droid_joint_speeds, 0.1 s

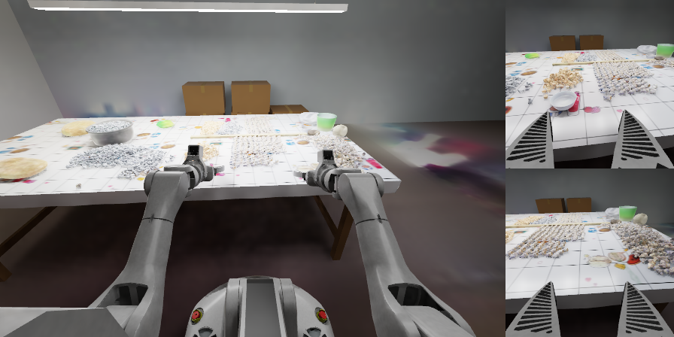R joints -68 1 0 -101 1 -55 0, 506 -221 93, 88 2 -47, 1 -100 -2, 119. L joints 68 0 1 -102 1 54 -1, 513 213 119, 91 -3 -42, -3 -100 0, 119. Base. Camera -240 25 558, 86 0 -51, 0 -100 0

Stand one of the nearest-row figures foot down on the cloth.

[0.00, 0.00, 0.00, 0.00, 0.00, 0.00, 0.00, 0.00, 0.00, 0.00, 0.00, 0.00, 0.00, 0.00, 0.00, 0.01, 0.033, 0.037, -0.08]
